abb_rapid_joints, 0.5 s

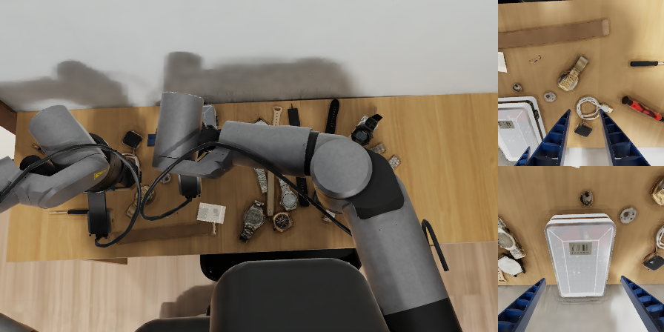R joints -97 -10 83 -63 104 -74 -12, 427 113 91, 25 1 -97, -3 100 0, 100. L joints -79 81 -82 -115 -91 -69 37, 340 266 102, 0 0 -100, 0 100 0, 36. Camera 132 8 1050, 23 -1 -97, -5 -100 0
T_ROB_R: MoveAbsJ [-97.2,-9.7,83.0,-63.0,104.5,-74.1,-12.3], vmax, fine, tool0;
T_ROB_R: g_MoveTo 99.7;
T_ROB_L: MoveAbsJ [-79.0,80.8,-82.1,-114.7,-90.9,-68.9,36.8], vmax, fine, tool0;
T_ROB_L: g_MoveTo 36.4;

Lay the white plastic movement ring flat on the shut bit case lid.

T_ROB_R: MoveAbsJ [-96.9,-11.9,83.2,-65.2,103.8,-73.4,-12.0], vmax, fine, tool0;
T_ROB_R: g_MoveTo 101.0;
T_ROB_L: g_MoveTo 36.3;
